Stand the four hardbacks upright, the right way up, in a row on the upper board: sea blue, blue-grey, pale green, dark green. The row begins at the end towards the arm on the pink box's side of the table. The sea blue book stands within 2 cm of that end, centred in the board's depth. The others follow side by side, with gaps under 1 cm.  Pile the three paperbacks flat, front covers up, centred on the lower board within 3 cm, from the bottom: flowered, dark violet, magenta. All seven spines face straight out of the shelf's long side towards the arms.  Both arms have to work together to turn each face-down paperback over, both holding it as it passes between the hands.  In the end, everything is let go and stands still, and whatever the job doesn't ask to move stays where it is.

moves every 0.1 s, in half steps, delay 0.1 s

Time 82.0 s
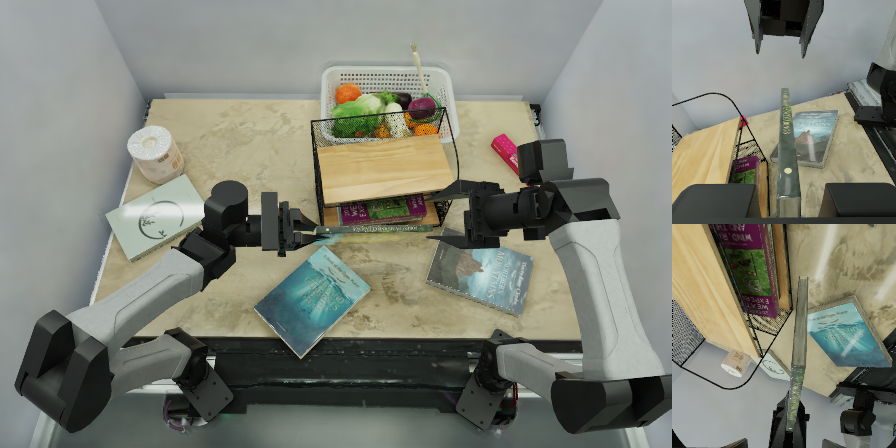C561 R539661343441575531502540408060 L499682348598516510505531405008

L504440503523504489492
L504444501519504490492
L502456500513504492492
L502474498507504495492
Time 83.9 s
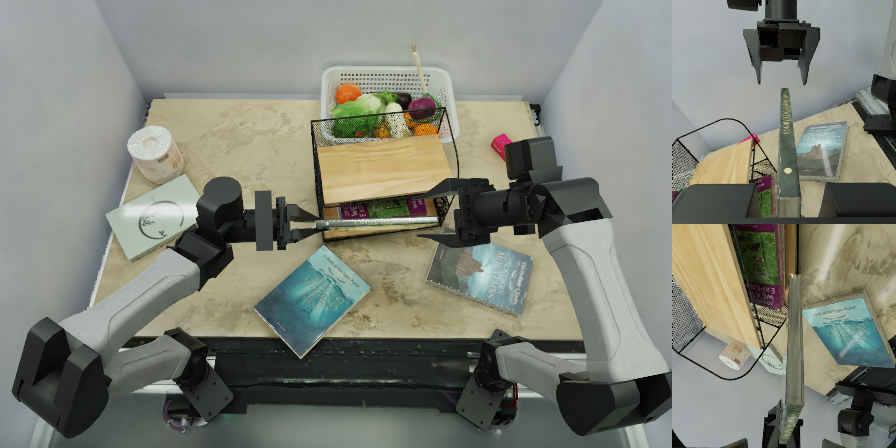C561 R532660343440573532508545411060 L500674349599510509504540408008

R477552513489516493500
R484566514485514494500
R495556509487512494500
R504546503487510494500
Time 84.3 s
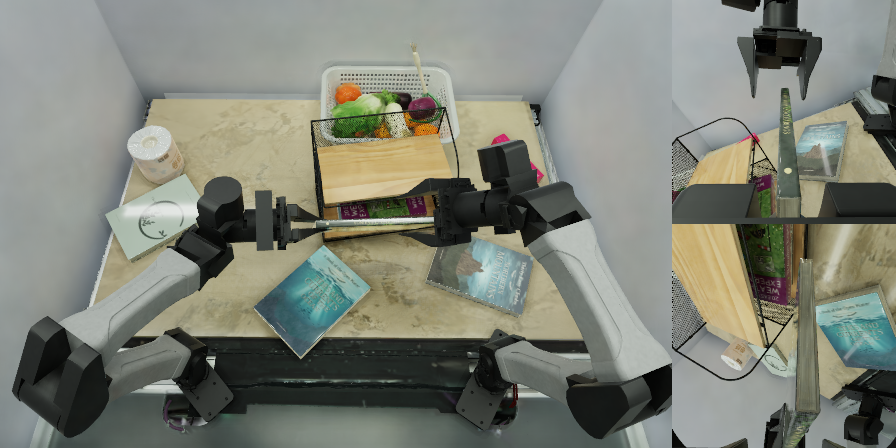C561 R527663345441573534506546411060 L500674349599510509504540408008

R508538501487510494500
R508534501489508493500
R508534499489506495500
R506534499489506495500
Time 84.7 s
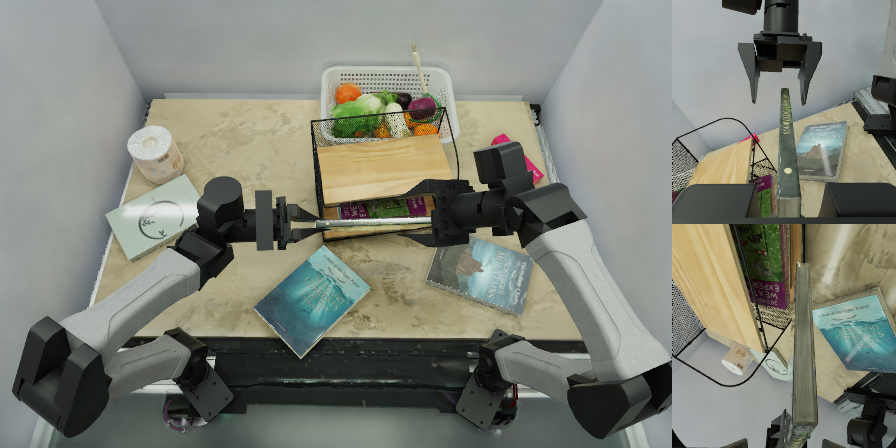C561 R527665346443574534504544411060 L500674349599510509504540408008

R506526499491504495500
R504514499496504497500
R502508500
R502506498
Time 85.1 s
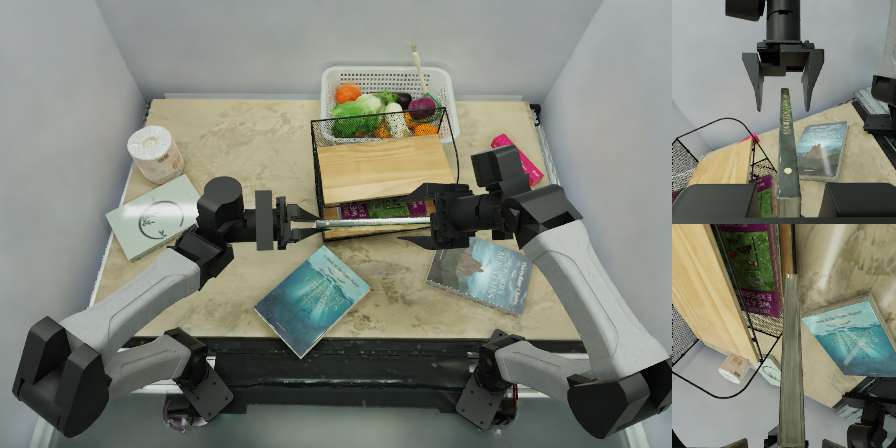C561 R528668346445576533503542409060 L500674349599510509504540408008

hold
hold
R500500498500500500460
R500502498500498500460
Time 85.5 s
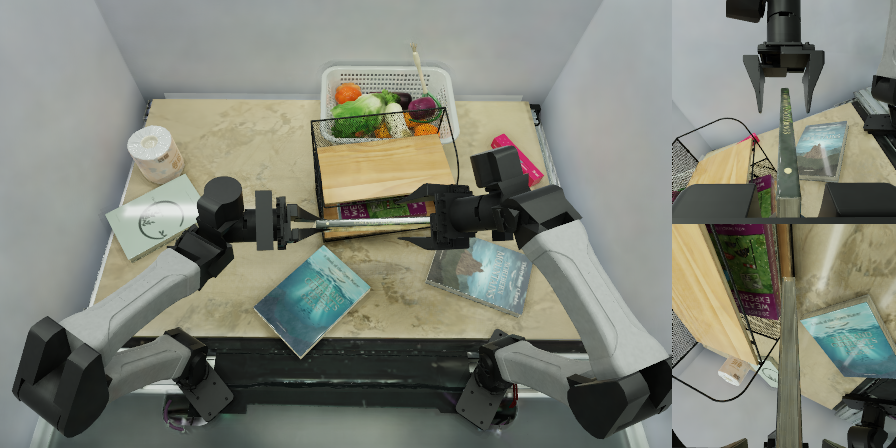C561 R528668346445577533503541409045 L500674349599510509504540408008

R500500498500500500460
R500500498500500500477
R500500498500498500491
R500500498500498500491
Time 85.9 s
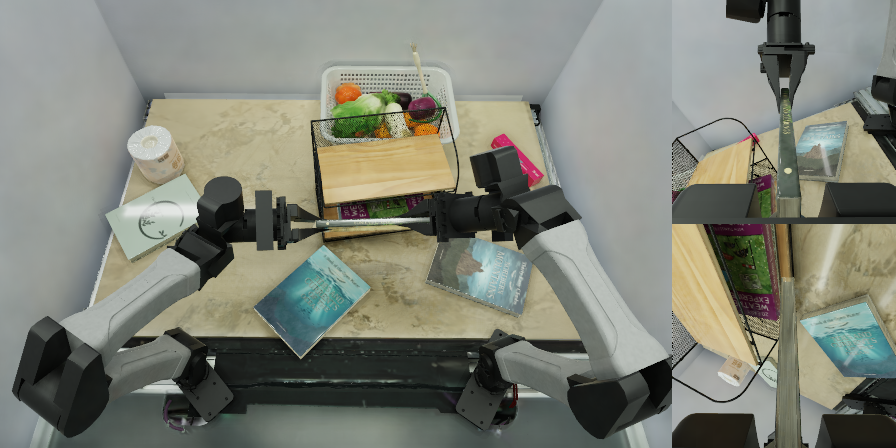C561 R528668346445577533502541409009 L500674349599510509504540408008

R500500498500498500491
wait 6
L479502497498500502540
L459502495498500502540
L429502497494494503540
R497492504 L413508495491490505523
R496486502508498499491 L414522509477474507505
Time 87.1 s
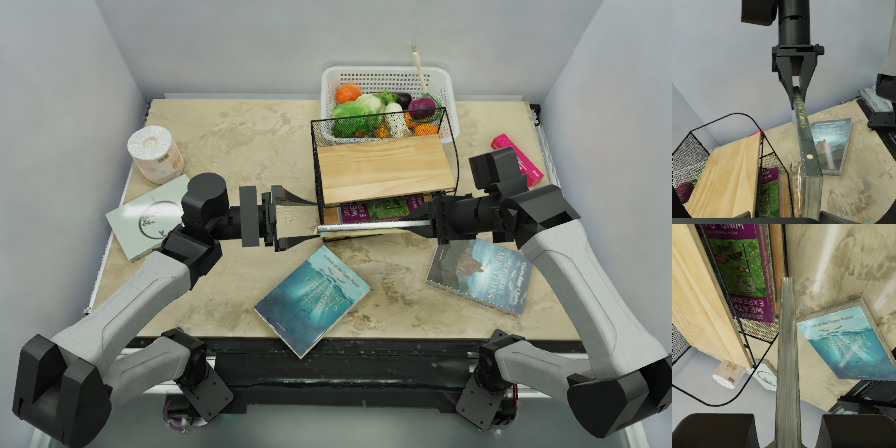C561 R529670345446578531504540408009 L492672350598511513508539408055

R498482500512496496491 L423530528469460508500
R501476496524488481491 L425540542457444510500
R505468491536480469491 L420548551449430511500
R511452493549474459491 L410552550447420511500
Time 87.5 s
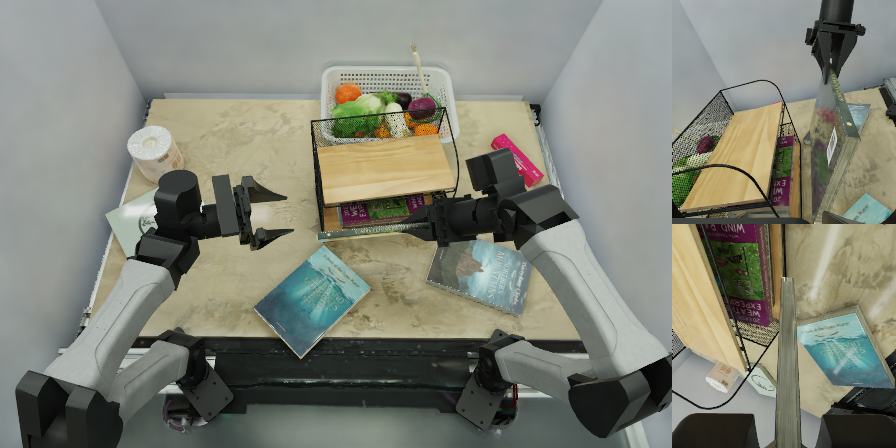C561 R529671342452582531514542411009 L477675356592520535530524408059

R516440498559470456491 L399552549447414509500
R526440499562470452491 L388554540447410509500
R534442500562468448491 L383554531448406507500
R542440501564468448491 L377552516450404506500
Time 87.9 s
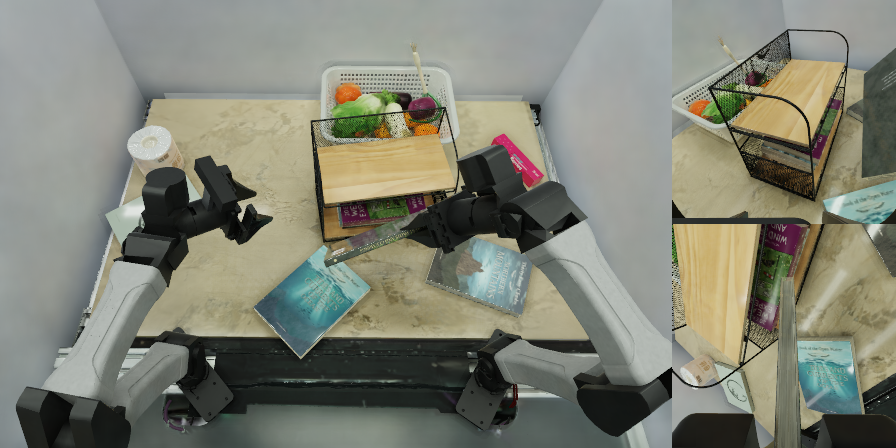C561 R532666339464583542543555428009 L462680362570536562564506424059

R547434504568466447491 L372550506454402506500
R553434503570466445491 L368546493458402505500
R561430500570464445491 L369544482461402507500
R565426504570466445491 L375540472465406507500
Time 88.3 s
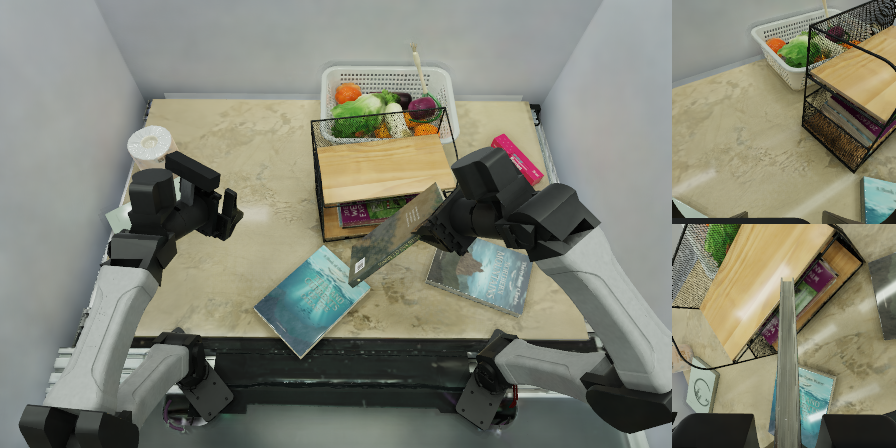C561 R536662337474579556573554458009 L443685361535553577592497460059

R567424508570466445491 L381534465469410506500
R562430512565468443491 L411530469478434505500
R561434516563472444491 L443524477486456504500
R553438521559476444491 L469524482488474502500
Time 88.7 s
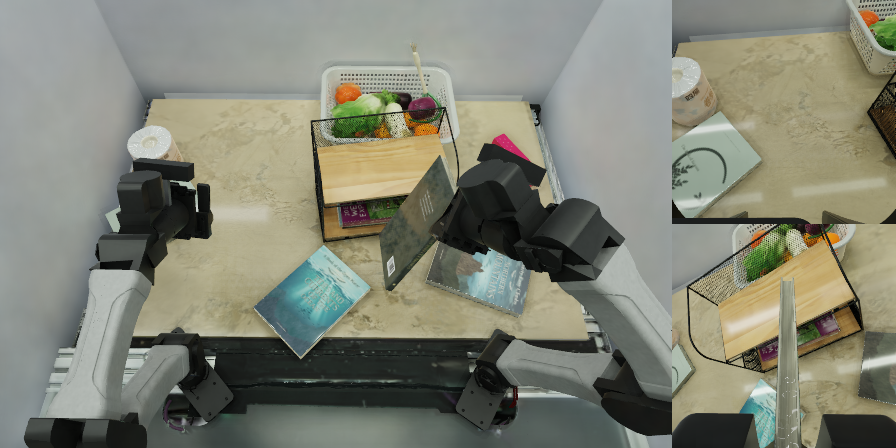C561 R542656336479569569591540487009 L430686358509561579600497491059

R545440524556478447491 L482524482488484500500
R536442528552482451491 L488524483490488499500
R530444530551486455491 L490526485490490499500
R527450525539496471491 L492526485490492499500
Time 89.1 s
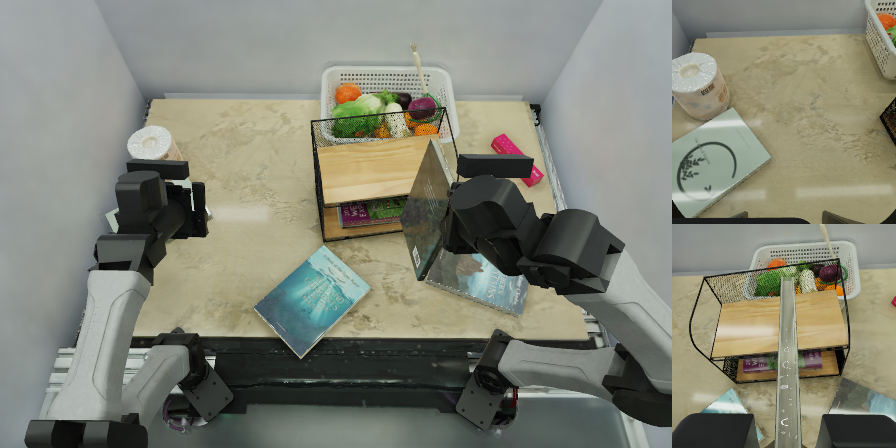C561 R545653338482558579598514512009 L428686358504561579600498496059

R529460521528504482491 L492526485490494499500
R528470515519508492491 L494526487490494499500
R522472511516508498491 L496522488492496501500
R517474510512508502491 L499520492494498501500
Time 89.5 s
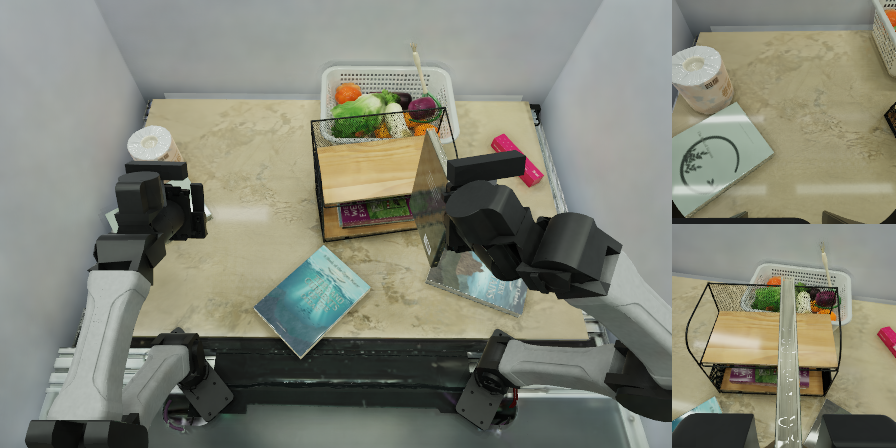C561 R546650340484552584598501518009 L427687357502563578600497500059

R515474510512508502491 L501518494
R513476508511508505491 L501516494
R511480507508506503491 L501512496
R506484503504504503491 L502506498
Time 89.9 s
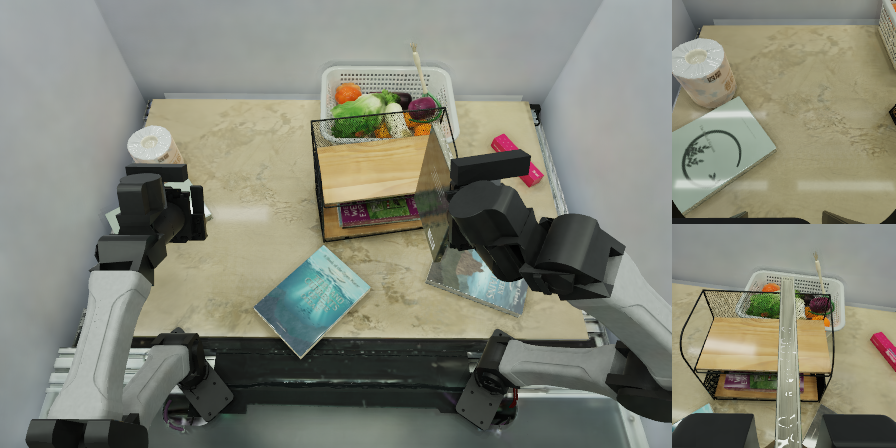C561 R548649340486549586599501515009 L427688356501564577600498501059

R502488502
R498490500
R498492500
R498496500
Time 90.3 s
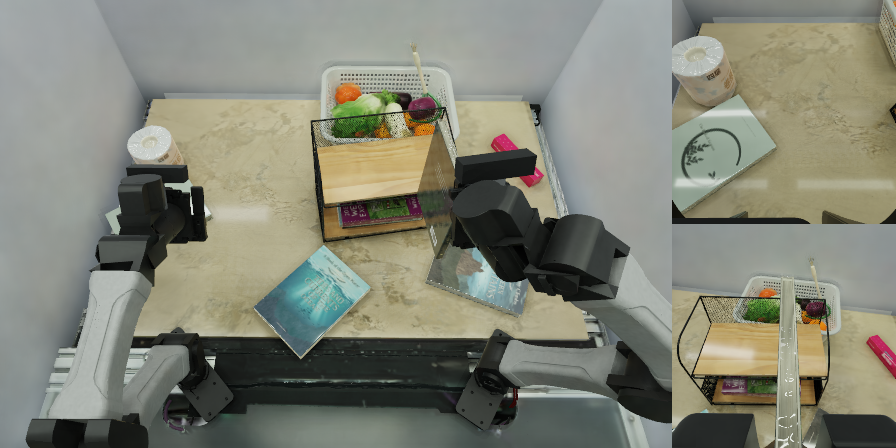C561 R548647341487548587599501514009 L427689356501564577600498501059

hold
hold
hold
R492508517
R486512534
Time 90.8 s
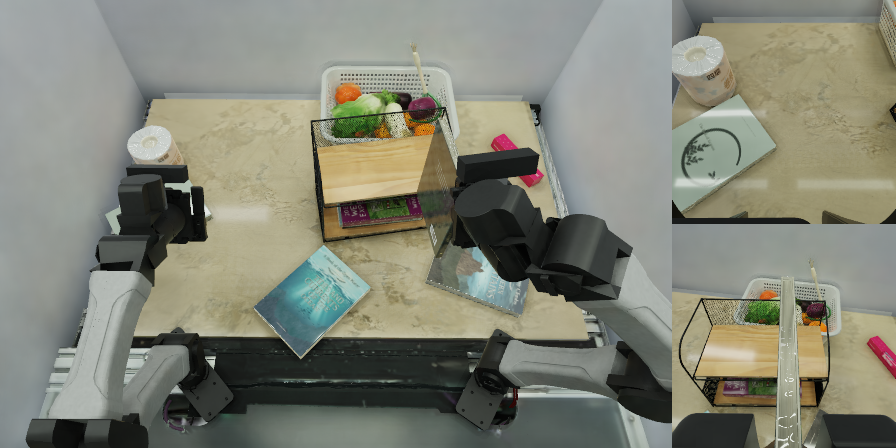C561 R548646341486547587599503514009 L427689356501564577600498501059

R484520550
R485534556493494491491
R484544561490490487491
R482550561488488485491
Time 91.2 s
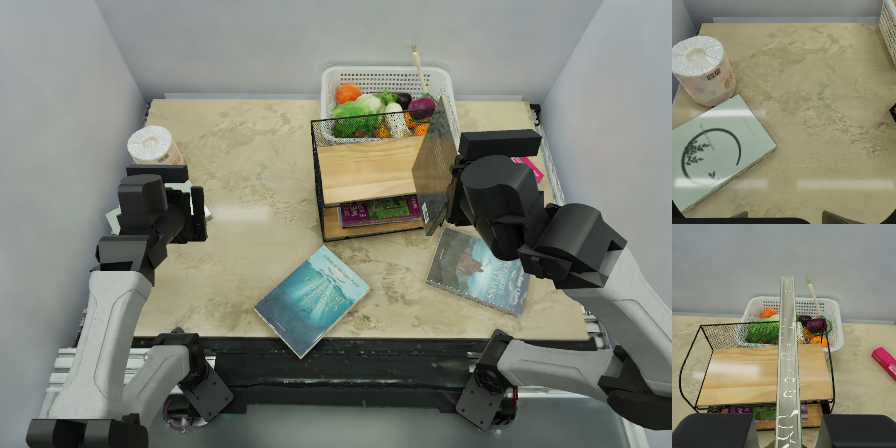C561 R547643350487542590599508510009 L427689356501564577600498501059

R482552561488488485491
R480552561488488487491
R480550561489488489491
R480548563489488489491
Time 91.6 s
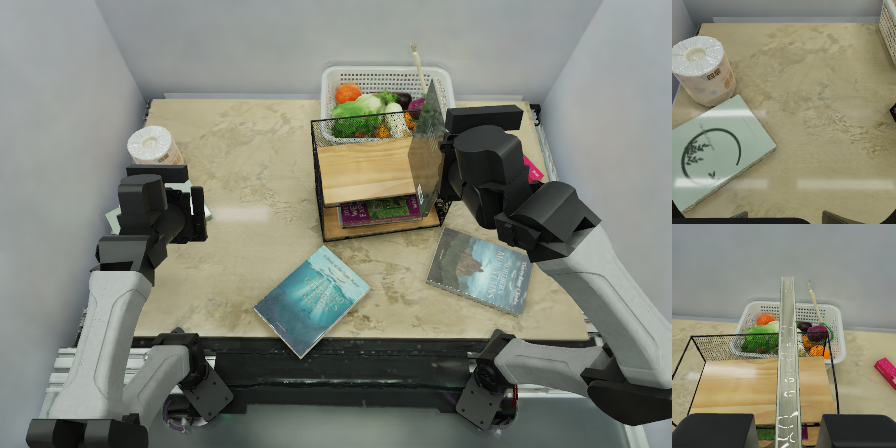C561 R545645361488543590599505511009 L427689356501564577600498501059

R482546563489488491491
R482540563491490493491
R482530561494490497491
R481522559496490499491
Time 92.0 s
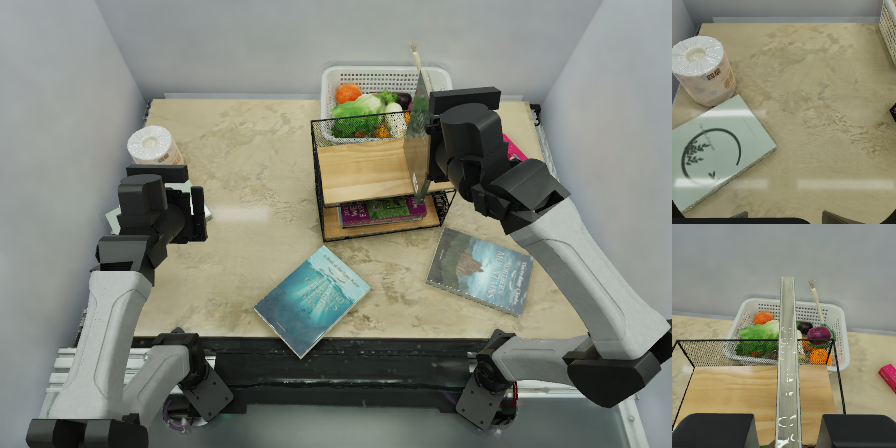C561 R543650373489546588599502511009 L427689356501564577600498501059

R484516548496490501491
R487510538498492500491
R489510526498492502491
R490512519500492502491
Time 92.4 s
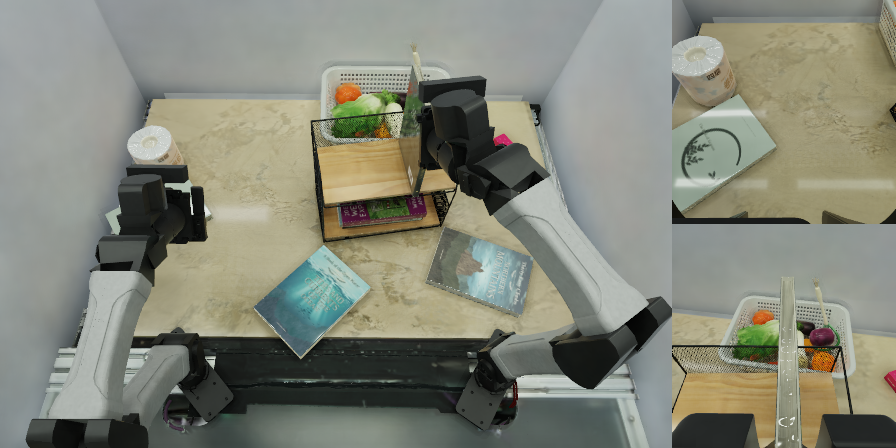C561 R542654380489548587599501512009 L427689356501564577600498501059

R492510513500494502491
R495514507498494500491
R496518502496494499491
R496518502496494499491
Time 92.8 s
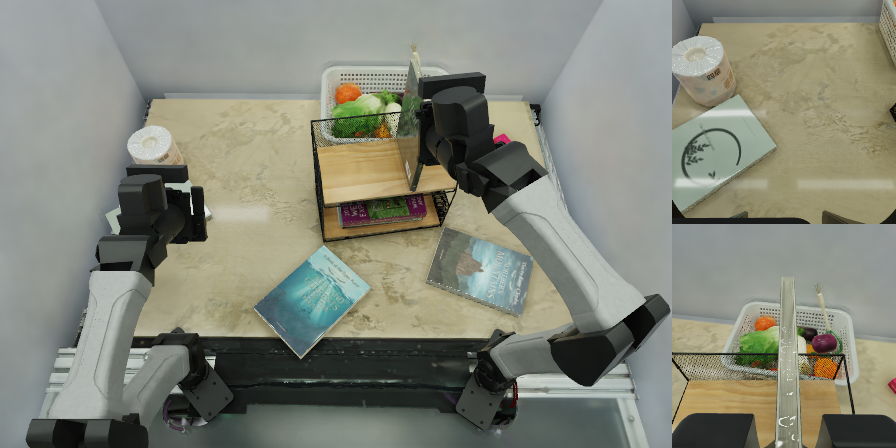C561 R541653382487546588599502513009 L427689356501564577600498501059

R496518502496494499491
R496518502496494501491
R496518502496496501491
R496518501494496501491
R496518501
